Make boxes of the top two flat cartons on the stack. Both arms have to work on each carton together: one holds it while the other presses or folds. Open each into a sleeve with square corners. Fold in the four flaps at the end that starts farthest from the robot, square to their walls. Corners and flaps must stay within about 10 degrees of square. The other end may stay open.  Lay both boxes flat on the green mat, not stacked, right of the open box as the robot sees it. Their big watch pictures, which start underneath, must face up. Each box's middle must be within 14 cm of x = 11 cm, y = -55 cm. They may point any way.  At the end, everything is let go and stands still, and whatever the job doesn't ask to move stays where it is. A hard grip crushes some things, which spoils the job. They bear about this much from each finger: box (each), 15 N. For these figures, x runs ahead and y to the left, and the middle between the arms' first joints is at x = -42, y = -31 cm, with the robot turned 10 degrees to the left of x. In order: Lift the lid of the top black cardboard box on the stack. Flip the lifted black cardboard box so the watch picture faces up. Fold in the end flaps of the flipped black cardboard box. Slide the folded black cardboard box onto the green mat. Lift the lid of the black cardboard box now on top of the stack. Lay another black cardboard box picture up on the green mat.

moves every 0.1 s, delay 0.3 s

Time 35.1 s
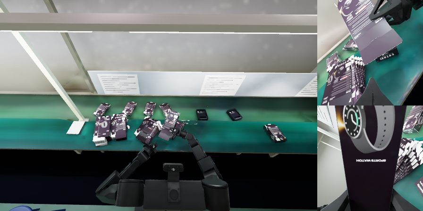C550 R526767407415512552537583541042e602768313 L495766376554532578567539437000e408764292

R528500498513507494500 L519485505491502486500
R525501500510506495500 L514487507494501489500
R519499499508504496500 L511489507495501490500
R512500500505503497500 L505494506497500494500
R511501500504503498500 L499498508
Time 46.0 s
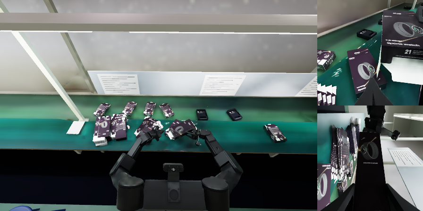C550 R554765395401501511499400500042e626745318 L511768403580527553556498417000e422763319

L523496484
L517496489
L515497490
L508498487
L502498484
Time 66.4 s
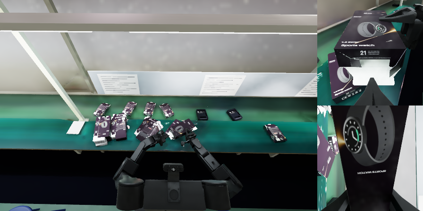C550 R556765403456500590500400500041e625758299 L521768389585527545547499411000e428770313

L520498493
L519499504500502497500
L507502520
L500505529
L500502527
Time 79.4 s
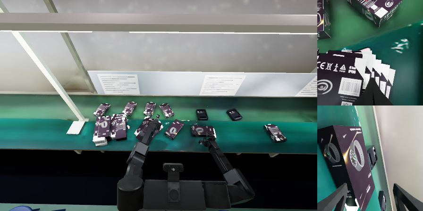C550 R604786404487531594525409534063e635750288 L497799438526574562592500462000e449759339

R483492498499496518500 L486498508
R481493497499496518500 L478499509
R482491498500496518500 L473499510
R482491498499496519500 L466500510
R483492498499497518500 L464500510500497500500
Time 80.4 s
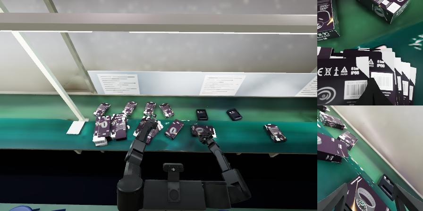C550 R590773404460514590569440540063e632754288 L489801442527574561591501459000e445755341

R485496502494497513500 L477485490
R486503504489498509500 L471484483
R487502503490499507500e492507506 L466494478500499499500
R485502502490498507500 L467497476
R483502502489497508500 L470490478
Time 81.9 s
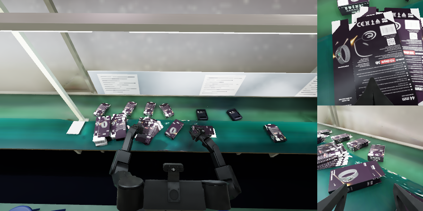C550 R570768406443520580582503558063e624761295 L458792423526577559591500459000e420760321

R493505501496499502500 L488497493
R492505500497499503500 L487496493
R494505501497499502500 L487496493
R494506500496499502500 L488496493500500500500
R495506501496500502500 L489497494
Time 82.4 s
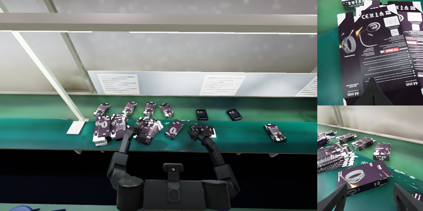C550 R567768405440523577580509559063e623761296 L454792420526577558591500459000e417760317

R496506501 L491497497
R496505501 L493497498
R497505500 L494498498
R497506500 L494498498
R497506500 L494498498
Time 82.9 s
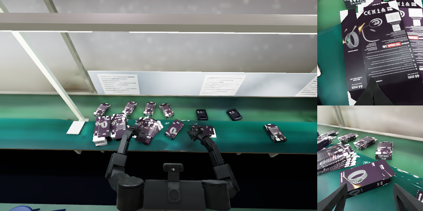C550 R566767406439524576579513559063e622762297 L451791418526577558591501458000e415760316

R498506500 L494498498
R499503500 L497498499
hold
hold
hold
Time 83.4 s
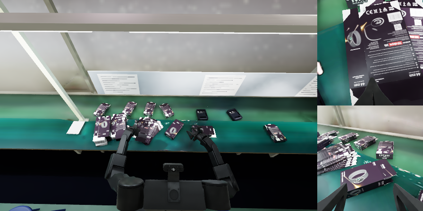C550 R565768406439524575579514560063e622762298 L450791418526577558591500459000e414760315

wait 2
R491502501493498504500 L496501495505504504534
R483502502486497509500 L492502490509508509534
R478499505486497509500 L487506484509508512526
R478498504486496509500 L492506484509509512506
R480499503485496510500 L497506484509511512500
R481501504485497509500 L497505484509511511500
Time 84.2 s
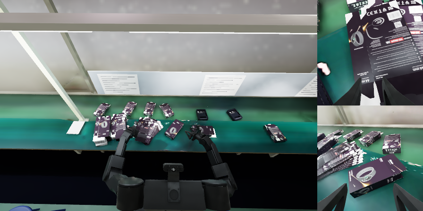C550 R560770406435529570576530558063e619763300 L447790416525573564588510454031e411759311

R480500504485497509500 L493505484509510511500
R479499504485497510500 L494506484509510511500
R479499504485497509500 L495506484509510512500
R480500504485496509500 L496506484508510512500
R480500504485496509500 L496506483508510511500
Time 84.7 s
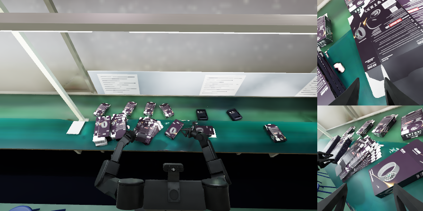C550 R550770406425534557564557551063e613764307 L442791410523565573577534446034e403756302

R481501505485497509500 L495506484509510511500
R480500504485497510500 L495507483508510511500
R479501504484497510500 L496508483508510511500
R480500504485497509500 L499509490510511511500
R481500505485497509500 L503512495509511512500
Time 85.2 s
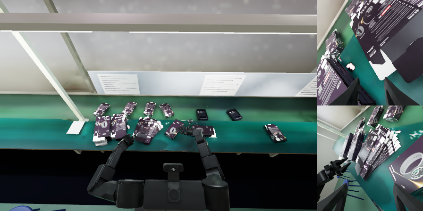C550 R539771408415533541548581534063e605766314 L438792403523555580558559443034e396752294

R481500505484497509500e478502512 L504515498509510512500
R481500505484498509500e478501512 L501517498509510512500
R480498506485498511500 L497521497508509512500
R483499506485497510500 L496522496508509513500
R484500507484498510500 L497522496507509513500
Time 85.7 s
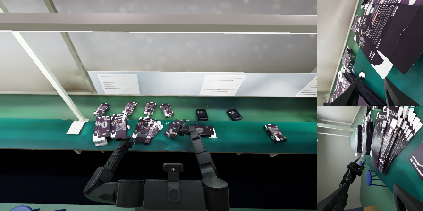C550 R526772408406527523529596506063e595766322 L438792400531540586530582452034e393749291

R483500506484498510500 L498522497507509512500
R483501506483498510500 L498521498508509512500
R482500506484498510500 L497520500509509512500
R485500506486498508500 L500516508504505507500
R488501505489499506500e494492512 L503515514
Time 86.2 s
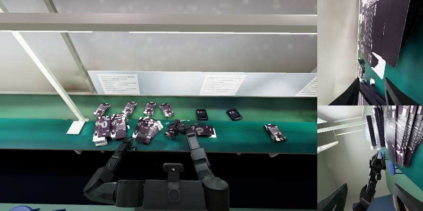C550 R516772409401513511510597478063e585765328 L438796399540529587503595467034e394750292

R493500505492499505500e499492510 L507503519
R496505502494498501500 L506500517
R501504503496500501500 L504504513
L504506511
R500498502 L505504511
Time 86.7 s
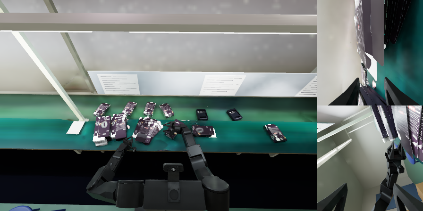C550 R508771410400500506498592460063e580763333 L438800402543527586494596473034e396751295

R501497502e506496503 L505503510
R501497502e507496503 L505503510
R504502501501500497500 L505504510
R506501502 L505504508
R505500501 L504504506
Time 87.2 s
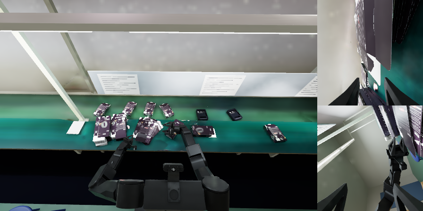C550 R506771410400498505496589456063e579762334 L438800406542527586494596473034e397752298

R504501501 L504504504
R502501500 L504503504
L505503504
L505503504
L503502503
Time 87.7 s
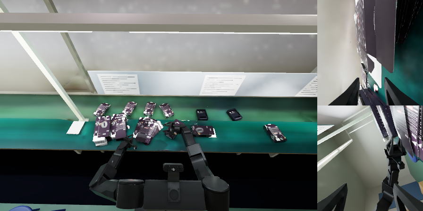C550 R507772411400500505497590456063e580761335 L439801407542527587494596473034e398753299

hold
hold
hold
hold
hold
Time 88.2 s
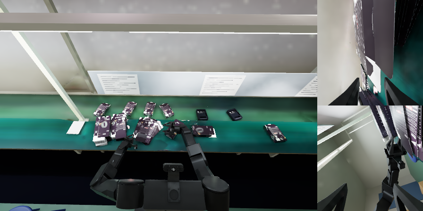C550 R507772411400500505498590456063e580761335 L440801408543528586493596473034e399753300

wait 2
L501499503
L502499506
L502499507
L501499503500499500472
L499501500500499500472
L500501499500500500486
L500501498
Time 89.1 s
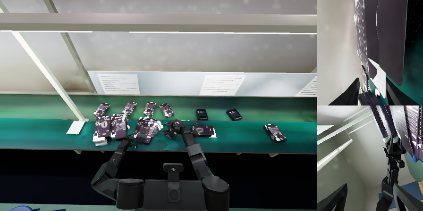C550 R507772411400500505498590456063e580761335 L440801410543527586493596473027e400753302

L500502498
L500501498
hold
hold
hold
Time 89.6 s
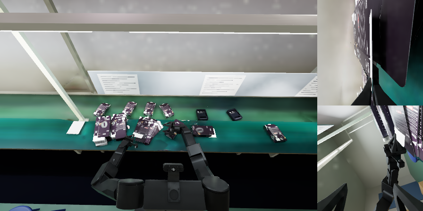C550 R507772411400500505498590456063e580761335 L440801410542527586493596473002e400753302

hold
hold
L499500500500500500496
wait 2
L499499500500500500508
hold
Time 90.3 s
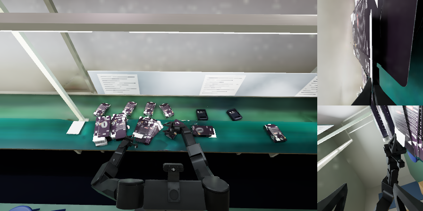C550 R507772411400500505498590456063e580761335 L440801410542527586493596473002e400753302

L501493500504500502500
L503488498508501503500
L507487496508500500500
L510492492506499498500
L517495486505498497500
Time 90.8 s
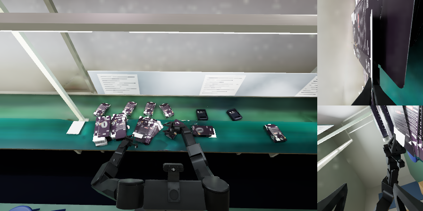C550 R507772411400500505498590456063e580761335 L440799411542525587491597477002e400754302

L522495484505496497500
L533495480506496496500
L538495478506496496500
L535495478505497496500
L531493481505497496500
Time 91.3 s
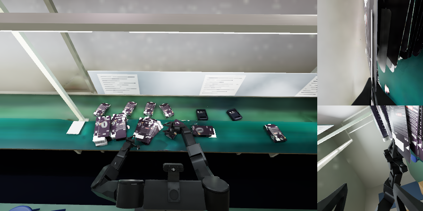C550 R507772411400500505498590456063e580761335 L443797407537517591491598485002e400755298

L525491485504497496500
L523489486504498496500
L519483488505499498500
L518481489504499497500
L516477491504499497500
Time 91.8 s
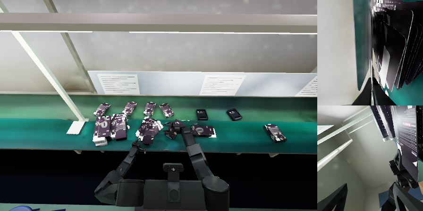C550 R507772411400500505498590456063e580761335 L457795398528508596496600493002e405762291

L515475491504500497500
L510482494503500498500
L504490497
L500497498
L500498498
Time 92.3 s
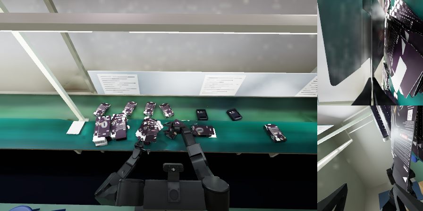C550 R507772411400500505498590456063e580761335 L463787394526502597498600498002e406764289

L500498498
L500498499
hold
hold
hold
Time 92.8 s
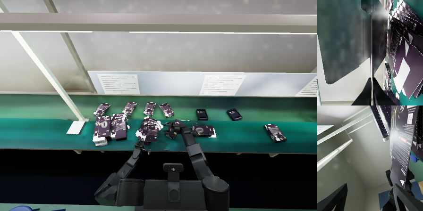C550 R507772411400500505498590456063e580761335 L464786393526501597499600500002e406764288

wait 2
R495509490503501500500
R489518479506502500500
R488523473504501501500
R486526478
R483521488
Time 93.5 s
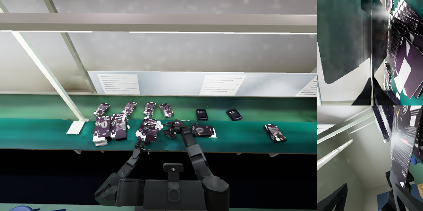C550 R507772410400499507496592461063e580762333 L464785393526500597499600500002e406764288

R480512496
R475509496
R473504498
R473501500
R477497502
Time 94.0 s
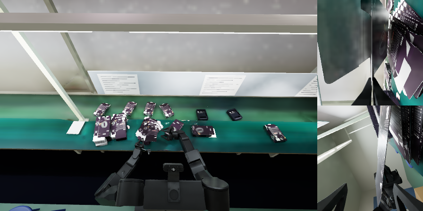C550 R502782403400499509496593463063e578768327 L464785393526500597499600500002e406764288

R481492503
R488490504
R491489504e499494508
R491488504e499494508
R492488504
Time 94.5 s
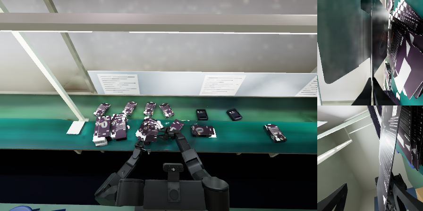C550 R495781404400499509496593463063e573767329 L464785393526500597499600500002e406764288

R492487505
R493488504
R494490502
R494492501
R495493501
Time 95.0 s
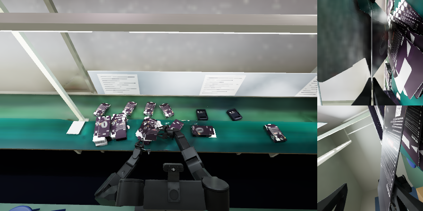C550 R493778406400500508497592461063e573765331 L464785394526500597499600500002e406764288

R495494501
R495494501
R495494501
R495495500
R495497499
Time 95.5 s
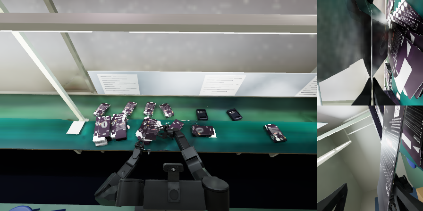C550 R492777406400500508497592462063e573765332 L464785394526500597499600500002e406764288

R496498499
R498499499
hold
hold
hold
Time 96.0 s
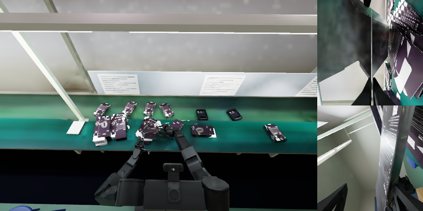C550 R491776406400499508496593462063e572765332 L464785394526500597499600500002e406764288

R497497501
R495495502
R493493503
R492493503
R493496503
R494499502
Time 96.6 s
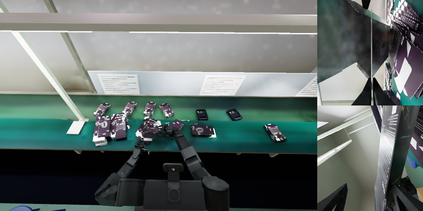C550 R491775406400499508496592462063e572765332 L464785394526500597499600500002e406764288

R496502502
R497504501
R499505501
R500506500
R501506500
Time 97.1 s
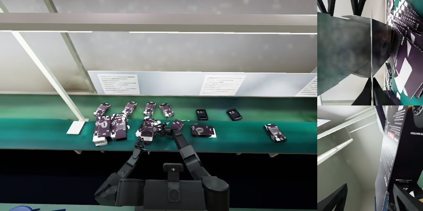C550 R487771407400498507495593463063e569763334 L464785394526500597499600500002e406764288

R501506500
R501506500
R501506500
R501505500
R501504500
R500502500
R500502500
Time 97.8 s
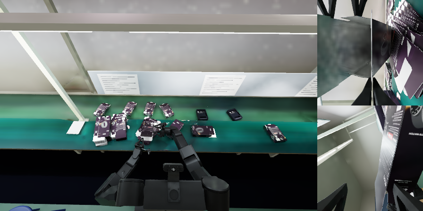C550 R486772407400498508495593463063e569763334 L464785394526500597499600500002e406764288

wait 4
R508504500
R516507500
R519519498
R520530498
R515535497497502498500
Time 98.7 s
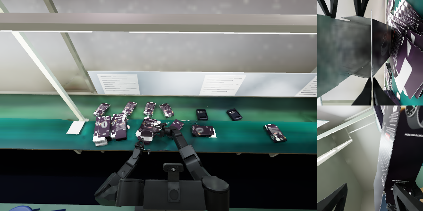C550 R487772407400498507496593463063e569763334 L464785394526500597499600500002e406764288

R508532498496502498500
R498517500
R490508502
R483502501
R480497501
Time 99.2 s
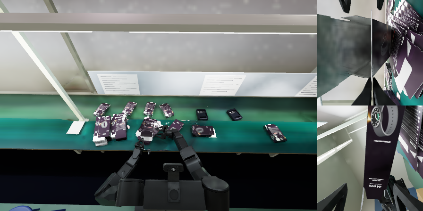C550 R490782406400498508495593463063e570764333 L464785394526500597499600500002e406764288

R483497501
R489500502
R493501501
R494500501
R493499501e499495506
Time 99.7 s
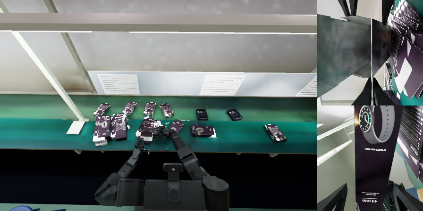C550 R484783407400498508495592462063e565763335 L464785394526500597499600500002e406764288

R492499501e498494507
R493500501
R496500502
R495499500
R497498500500500500495
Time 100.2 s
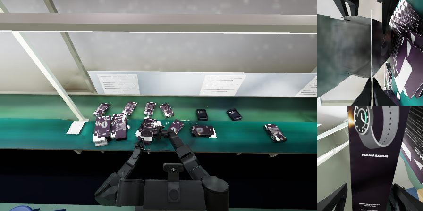C550 R480783407400499508496592462063e564761337 L464785394526500597499600500002e406764288

R499499500500500500495
R499498500501500500495
R499498500501500500495
R499498500500500500495
R499499500500500500495
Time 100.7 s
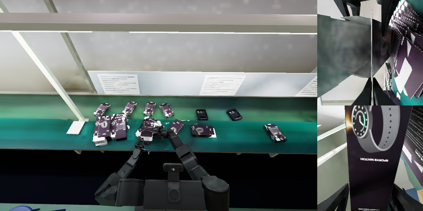C550 R479784407400499508496592462058e563761337 L464785394526500597499600500002e406764288

R499499500501500500495
R499499500501500500495
R500499500500499500495
R500500500500500500495
R500499501500500500495
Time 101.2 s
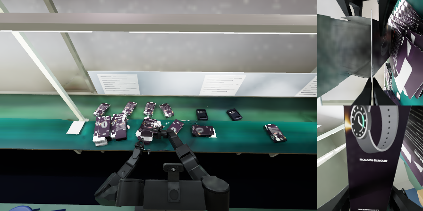C550 R479784407400499509496592461050e563761337 L464785394526500597499600500002e406764288

R500499500500500500495
hold
hold
hold
R500500500500500500508
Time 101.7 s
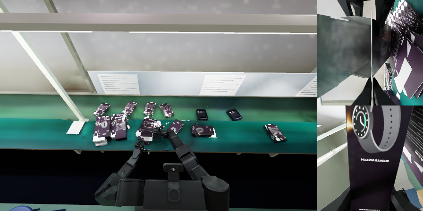C550 R479784407400499509496592462043e563761337 L464785394526500597499600500002e406764288

hold
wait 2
L500500500500500500521
L500500500500500499521
L500500500500500500512
hold
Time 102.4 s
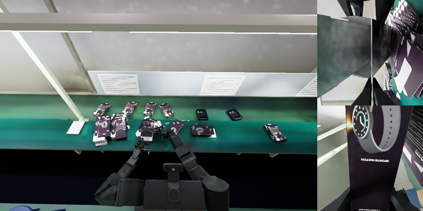C550 R479784407400499509496592462042e563761337 L464785394526500597499600500006e406764288

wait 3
L496499486
L491497472
L493497474
L489489478
L488482476
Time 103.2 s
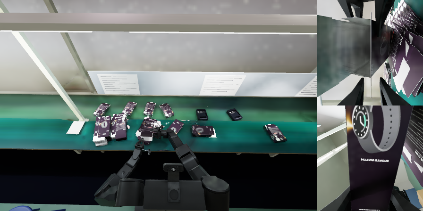C550 R479784407400499509496592462042e563761337 L463786390526501597500600499021e405763286

L487482473
R504489500 L492484476
R508478500 L496477482
R518471501508502499500 L508475491497502492495
R530479502513506495500 L518482498491503486495
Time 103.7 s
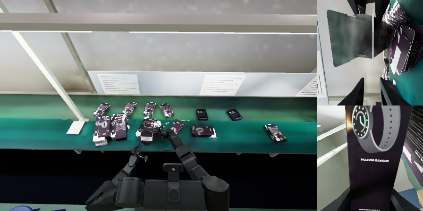C550 R479784407400499509496592462042e563761337 L458784378526502597499600499021e399758276

R535485501514507494500 L525479503492504485495
R531483498514506494500 L527478504493504484495
R529487498516506493500 L527475507494503484495
R532491497517506493500 L529476506493503483495
R537501497514507493500 L528476506493503484495
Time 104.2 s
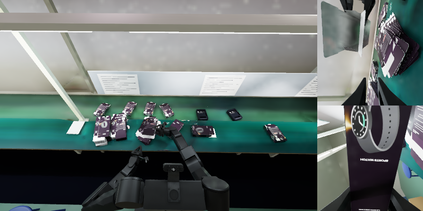C550 R486772408401504516500597476042e572764333 L462779373529513595516597482014e396754274

R537504496514507493500 L526476507493503484495
R536503497515507492500 L526475507493503484500
R535500497515506492500 L525475507493503484500
R535500497515506493500 L525475508493502484500
R536501498515507493500 L523476508493502484500
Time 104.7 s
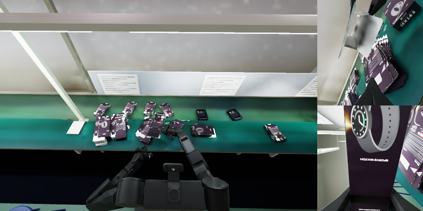C550 R500768408405511530512599503042e584767326 L475775373538524590541583461000e399758279

R536503497513507492500 L524476507493503483500
R537502497513507492500 L523477508493502485500
R538499498515508493500 L524477508493502485500
R538500499515508493500e520502480 L524476507493502484500
R538502498514507492500 L523478507492502484500
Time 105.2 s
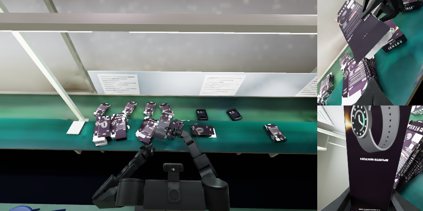C550 R515768407411513544527592528042e596768319 L487770374548530582559558444000e405763284

R538501499513508493500 L523478507492502484500
R539500500514508493500 L522479509492502484500
R539499499514508493500 L522481509492502484500
R526502499507505495500 L511486508497500492500
R524502498506504496500 L509491509496500493500
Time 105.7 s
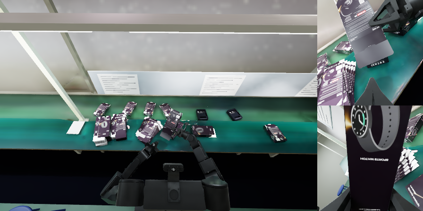C550 R530766407419509558543577548042e604768311 L499763375561531573569526432000e413769290

R524499499509505495500 L511492508493500490500
R528503499508506495500 L512489510495500490500
R521503499504503496500 L507491507498500494500
R516503499503503497500 L499495508
R517501500505503497500 L498496507
